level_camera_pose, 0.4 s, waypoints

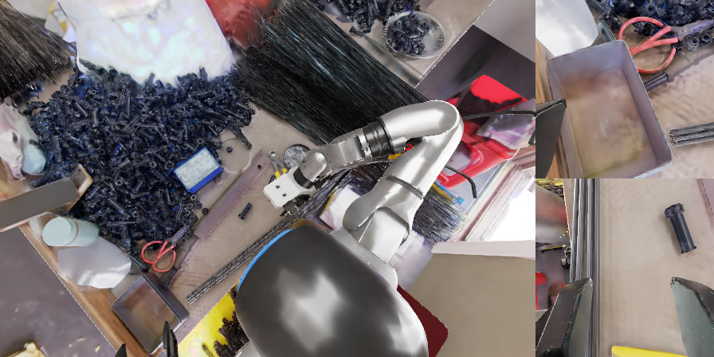R 23 586 97, -49 77 -41, -61 4 79, 41. L -229 531 -163, -36 58 73, 89 -2 45, 82. Camera 686, 0 96 27, 100 0 0
R506647274451577459439504579041 L443633209464558573589498545082

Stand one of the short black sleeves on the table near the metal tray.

R505646275451577459439504579042 L443637236497551586600503502082
